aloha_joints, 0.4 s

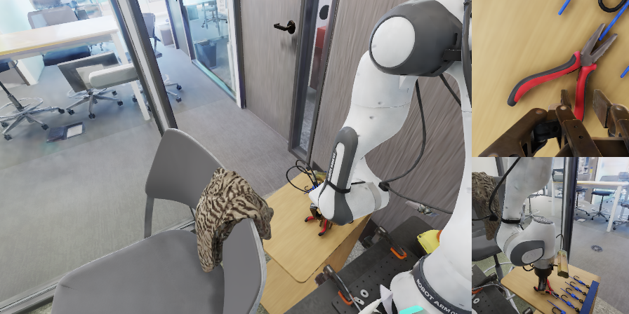R joints -13 33 3 -160 4 193 -138, 317 -43 47, 0 4 -100, -84 -55 -2, 30. Camera 70 435 840, 65 -35 -67, -54 -83 -9
[-0.220, 0.582, 0.055, -2.790, 0.065, 3.361, -2.402, 0.35]

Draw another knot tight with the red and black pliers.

[-0.261, 0.514, 0.114, -2.794, 0.171, 3.298, -2.201, 0.81]
